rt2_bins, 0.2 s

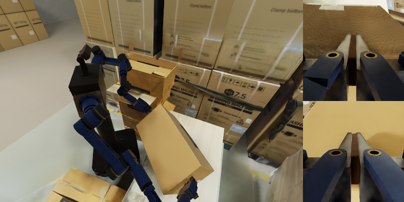R 492 -728 301, 57 50 -65, -69 -12 -71, 0. L 403 -164 296, 71 -16 -69, 71 17 69, 0. Camera 195 -957 1150, 18 73 -66, 97 -24 0

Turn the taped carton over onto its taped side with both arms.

0 136 129 125 127 127 127 255 137 129 126 127 127 131 255
